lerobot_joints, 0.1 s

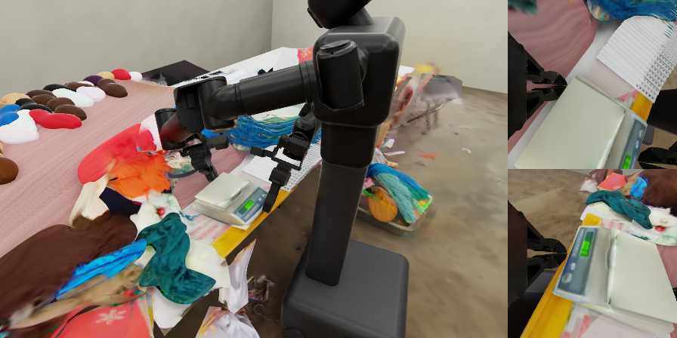R joints 153 -162 -93 -110 -102 4 -60, 179 178 41, 16 51 -84, 12 -86 -50, 0. L joints 102 159 61 -47 2 -46 -45, 435 95 30, -23 -30 -93, -40 90 -19, 0. Camera -113 920 736, 35 -75 -56, -91 -42 0
{"right_j1.pos": 153.4, "right_j2.pos": -162.4, "right_j3.pos": -93.1, "right_j4.pos": -109.5, "right_j5.pos": -101.7, "right_j6.pos": 4.4, "right_j7.pos": -60.0, "right_grip.pos": 0, "left_j1.pos": 101.9, "left_j2.pos": 159.0, "left_j3.pos": 61.1, "left_j4.pos": -46.8, "left_j5.pos": 2.1, "left_j6.pos": -46.0, "left_j7.pos": -45.4, "left_grip.pos": 0}

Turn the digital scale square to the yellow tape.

{"right_j1.pos": 153.6, "right_j2.pos": -162.7, "right_j3.pos": -93.6, "right_j4.pos": -109.0, "right_j5.pos": -100.7, "right_j6.pos": 2.8, "right_j7.pos": -59.8, "right_grip.pos": 0, "left_j1.pos": 102.2, "left_j2.pos": 159.5, "left_j3.pos": 60.8, "left_j4.pos": -47.0, "left_j5.pos": 1.7, "left_j6.pos": -46.7, "left_j7.pos": -45.8, "left_grip.pos": 0}
